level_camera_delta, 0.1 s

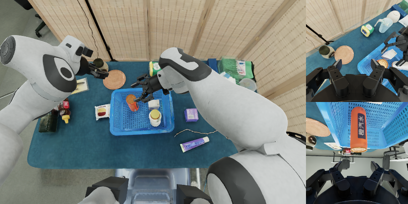R -102 657 303, -87 46 -20, 22 0 -98, 74. L -248 543 364, 29 87 41, 82 -1 -57, 74. Camera 858, -1 93 36, 100 1 0

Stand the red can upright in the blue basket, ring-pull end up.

R501447497499500499499 L500500500500500500499
